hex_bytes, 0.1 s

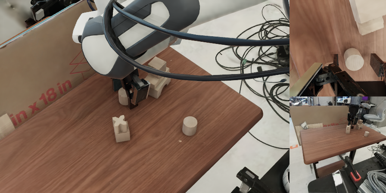R -42 730 595, 0 100 -1, 57 -1 -82, 58. Camera 751, 0 78 63, 100 0 0

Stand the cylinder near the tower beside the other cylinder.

8037FE7FB800800800580
